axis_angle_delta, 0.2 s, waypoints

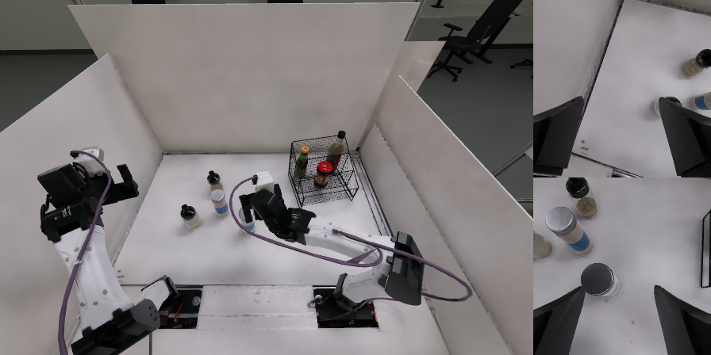R 268 -7 223, 82 33 -46, 37 -93 -2, 83. L 258 426 338, 86 24 -46, 27 -96 0, 92. Camera -126 -36 850, 63 0 -77, -1 -100 -1

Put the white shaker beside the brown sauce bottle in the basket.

right position: -2.1 3.3 -4.2; rotation: -0.73 0.22 -0.65 2.9; gripper: 8.5
left position: 0.0 0.0 0.0; rotation: -0.20 0.01 -0.98 0.1
